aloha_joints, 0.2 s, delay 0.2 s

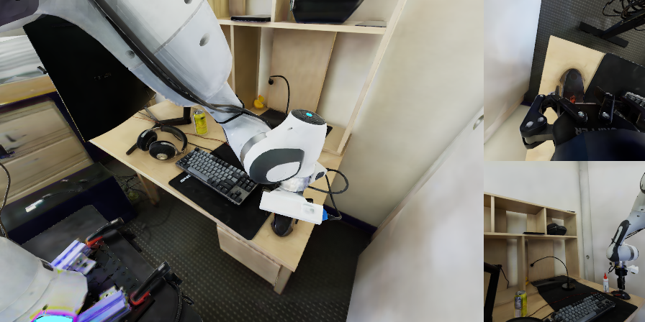R joints -35 32 2 -115 -2 146 -50, 502 -320 40, -2 2 -100, -29 96 2, 84. Camera 161 -418 555, 62 45 -65, 58 -81 -1
[-0.612, 0.553, 0.042, -2.015, -0.028, 2.554, -0.873, 0.96]

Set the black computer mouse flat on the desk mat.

[-0.606, 0.616, 0.037, -1.997, -0.037, 2.621, -0.866, 0.96]
